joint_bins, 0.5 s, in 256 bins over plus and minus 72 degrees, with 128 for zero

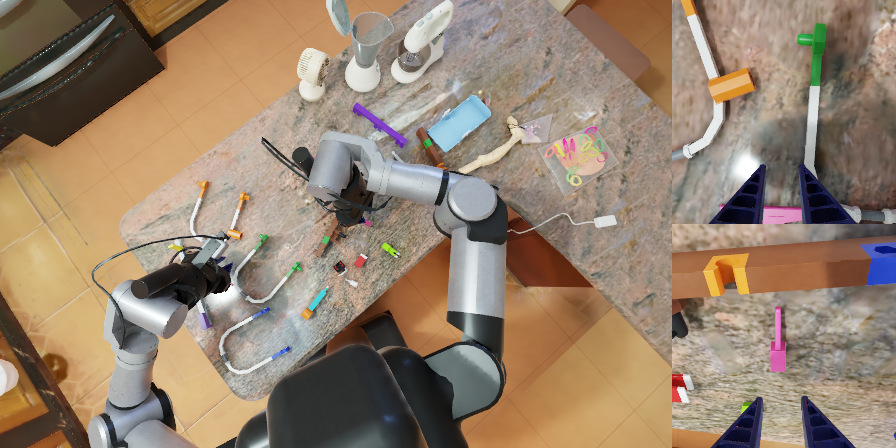R joints -81 -52 66 -85 -91 106 -72, 347 -232 64, -24 -16 -96, 56 -83 0, 26. L joints -38 49 -16 -116 65 92 103, 394 145 68, 24 -38 -89, -88 -48 -3, 23. Camera 223 -84 960, 15 -7 -99, -43 -90 0

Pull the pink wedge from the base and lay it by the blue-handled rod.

120 126 140 128 120 121 128 64 119 130 117 130 133 129 125 55
